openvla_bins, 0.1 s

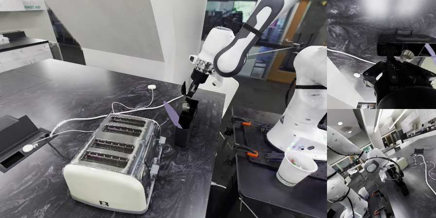R 127 -55 814, -28 73 63, -35 53 -77, 14. Camera 550, 4 -83 -56

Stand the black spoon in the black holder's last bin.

128 128 128 128 128 128 103
